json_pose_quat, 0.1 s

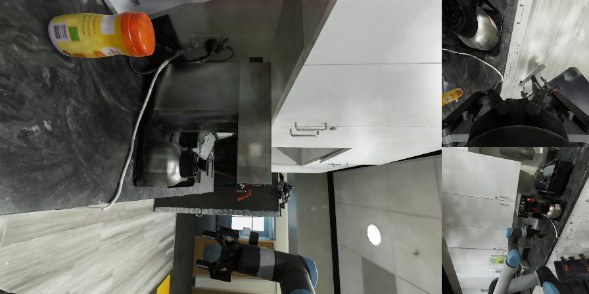R 386 -75 243, 12 11 -99, -68 -71 -16, 74. Camera 186 550 342, 69 -72 -9, 7 -5 100
{"arm": {"position": [0.386, -0.075, 0.243], "rotation": [0.072, -0.925, 0.373, -0.036], "gripper": 0.074}}

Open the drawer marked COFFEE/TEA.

{"arm": {"position": [0.440, -0.152, 0.165], "rotation": [0.156, -0.903, 0.392, -0.082], "gripper": 0.064}}
